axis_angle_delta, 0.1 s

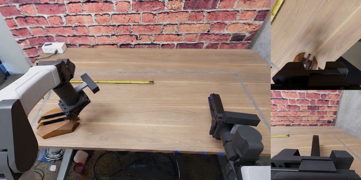R 386 -285 67, 97 -12 -19, -13 -99 0, 34. L 387 299 80, 14 -9 -99, -75 -66 -5, 20. Camera 26 22 624, 69 3 -72, 3 -100 -2

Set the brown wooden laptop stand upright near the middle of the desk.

right position: -0.3 -3.3 -1.1; rotation: 0.04 0.89 -0.45 2.0; gripper: 0.0
left position: 1.4 1.6 2.2; rotation: -0.05 -0.44 -0.90 9.7; gripper: 2.0
